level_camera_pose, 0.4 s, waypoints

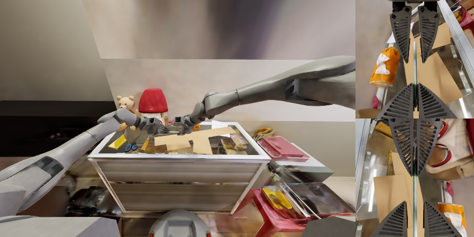R 9 462 609, -33 77 54, 0 -58 82, 34. L -73 463 610, 65 62 43, -1 58 -81, 7. Base. Camera 596, 0 50 87, 100 -1 0
R502615402467577554500442582034 L482616402565562543499558419007 B500500500

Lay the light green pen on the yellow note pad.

R505610397466577554500442582035 L453613402561560553522552417001
